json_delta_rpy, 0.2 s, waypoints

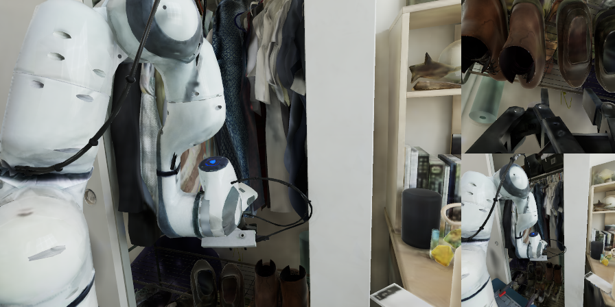R 507 -1 58, 48 16 -87, -38 92 -4, 43. Camera -150 -413 481, 83 53 -17, 53 -85 -7

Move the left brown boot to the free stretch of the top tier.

{"arm": {"position": {"x": 26.5, "y": -14.2, "z": -34.3}, "rotation": {"roll": -0.4, "pitch": 0.8, "yaw": 5.9}}}
